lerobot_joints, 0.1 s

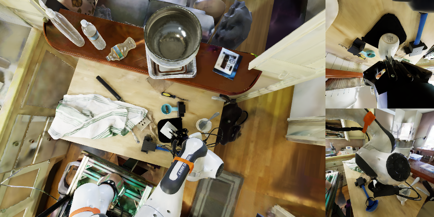R joints -62 20 24 -120 33 115 -134, 473 -203 108, 17 66 -74, -97 25 0, 12. Camera 486 -137 989, 10 5 -99, 42 -91 0
{"j1.pos": -62.3, "j2.pos": 19.8, "j3.pos": 24.3, "j4.pos": -119.6, "j5.pos": 33.5, "j6.pos": 115.0, "j7.pos": -134.5, "grip.pos": 13}

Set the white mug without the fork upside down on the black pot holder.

{"j1.pos": -62.3, "j2.pos": 18.0, "j3.pos": 24.4, "j4.pos": -119.8, "j5.pos": 33.7, "j6.pos": 114.0, "j7.pos": -134.0, "grip.pos": 0}
